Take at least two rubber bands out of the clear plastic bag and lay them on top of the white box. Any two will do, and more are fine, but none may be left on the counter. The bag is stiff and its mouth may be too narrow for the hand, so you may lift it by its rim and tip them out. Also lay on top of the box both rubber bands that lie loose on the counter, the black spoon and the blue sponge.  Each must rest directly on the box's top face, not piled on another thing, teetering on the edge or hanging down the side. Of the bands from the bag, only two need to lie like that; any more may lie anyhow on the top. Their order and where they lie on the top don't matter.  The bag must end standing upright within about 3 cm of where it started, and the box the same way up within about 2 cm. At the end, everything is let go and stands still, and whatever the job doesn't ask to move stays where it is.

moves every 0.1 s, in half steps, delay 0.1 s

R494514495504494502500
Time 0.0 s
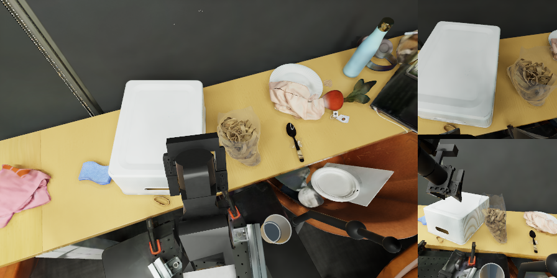C563 R493643297487559579599505512074

R488528492505488502500
R476564476508476506500
R466600464507466508500
R455628455507454508474
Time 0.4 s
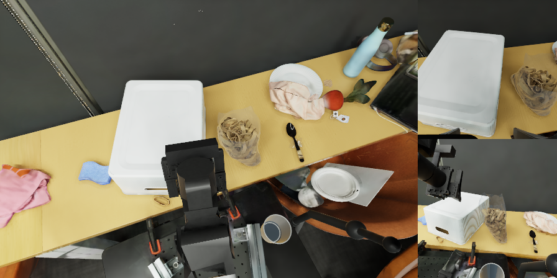C563 R491645298481551584598507518074

R448640450509446509474
R442646449511442509484
R437650449511440509505
R437650451511438509500
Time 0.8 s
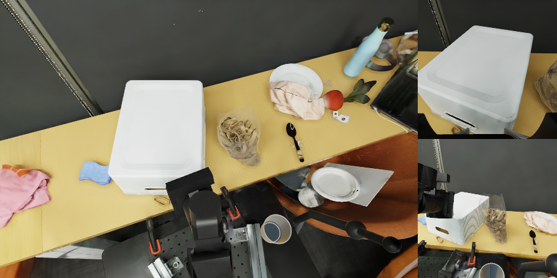C563 R484663295459537583591508542045

R438652452507438508500
R445648453501444507500
R450638451498450505500
R461610456496460505500
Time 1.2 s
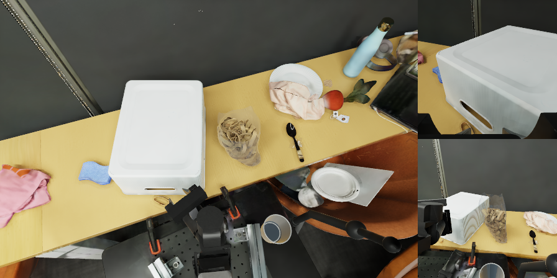C563 R475681295435523573576504565043

R470594460494466504500
R477572468494474504500
R483562470495478502500
R487548470493484501500
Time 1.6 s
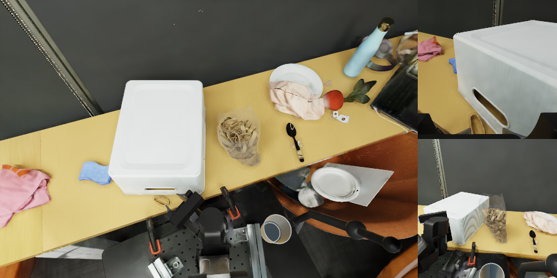C563 R470692294424518563564504576043

R490540473493488501500
R496530476494492499500
R499526478492494498500
R500522480494496499500
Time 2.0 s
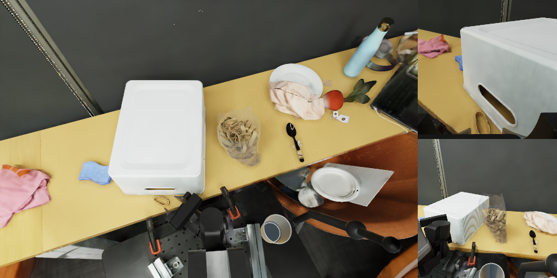C563 R468695293421517559560504580043

R500520480494498499500
R502522481492498498500
R502522481492498498500
R501520483492498498500
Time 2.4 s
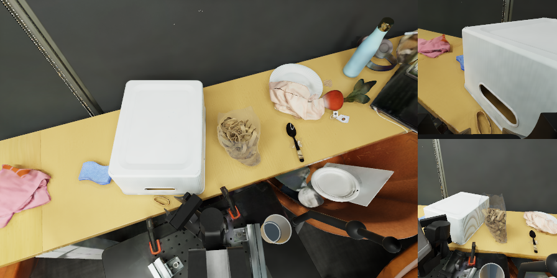C563 R468696293421517558560504580043

R501514487
R501506494
hold
hold
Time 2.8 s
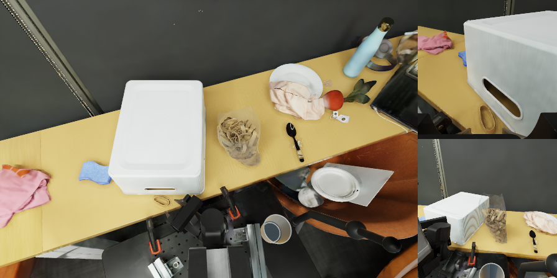C563 R468698291420520557559507580043

hold
R493508506
R486516511
R478526519
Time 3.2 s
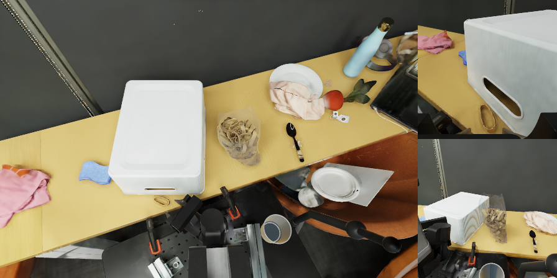C563 R468699291420520557559507580043

R470528526
R472524533
R476522533504504502500
R482518529
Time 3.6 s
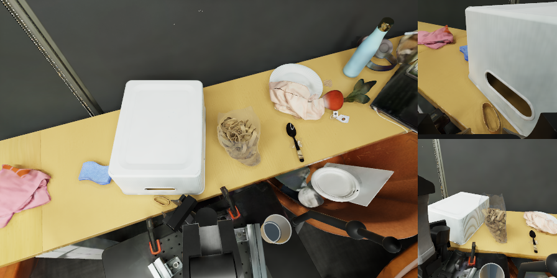C563 R465705292419520555557506582043

R484516526
R487510523
R488504521
R492498518
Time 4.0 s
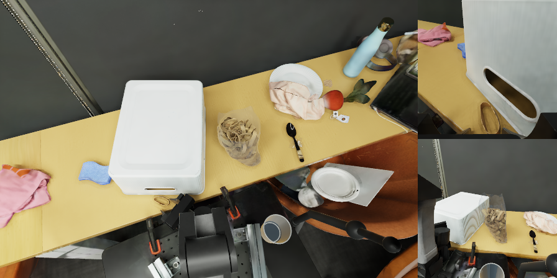C563 R463708294419520556558506581043

R491496516
R493494516
R493494515
R493494515
R492496514
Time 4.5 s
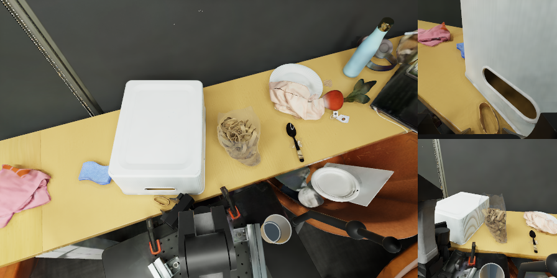C563 R463708294420520556558506581043

R495496511
R497498507
hold
hold
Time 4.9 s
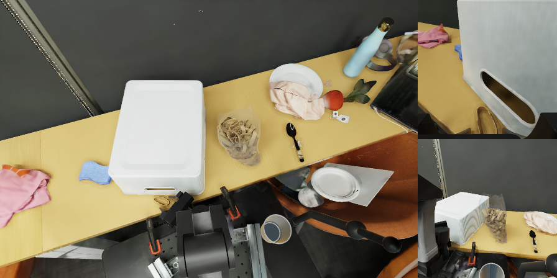C563 R462708296420519557559506581043

hold
R500500500500500500495
R500500500500500500495
R500500500500500500495
